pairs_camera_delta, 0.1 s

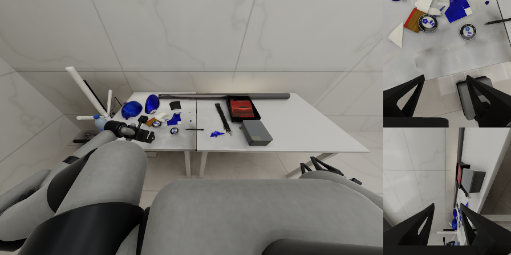R 504 151 462, -2 -72 69, 1 69 72, 55. L -278 58 673, 14 22 97, 97 18 -18, 89. Base. Camera 650, 0 -69 -72

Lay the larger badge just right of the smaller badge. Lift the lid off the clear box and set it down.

R: position x=+0 y=+0 z=+0 rotation rx=-0.1 ry=-0.1 rz=-0.1 grip=+1 | L: position x=+0 y=+0 z=+0 | base forward=+10 left=+1 turn_left=+0.0
